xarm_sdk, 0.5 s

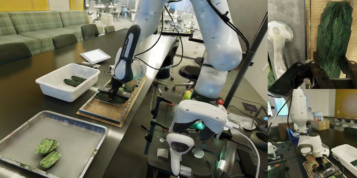R 496 18 43, 21 2 -98, -11 99 0, 41. Camera 123 716 586, 28 -82 -50, -92 -38 12
arm.set_servo_cartesian([496.2, 17.9, 42.7, -179.8, 12.1, -173.4])
arm.set_gripper_position(401)

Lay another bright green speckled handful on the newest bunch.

arm.set_servo_cartesian([495.3, 19.1, 50.7, -179.8, 12.0, -173.3])
arm.set_gripper_position(547)
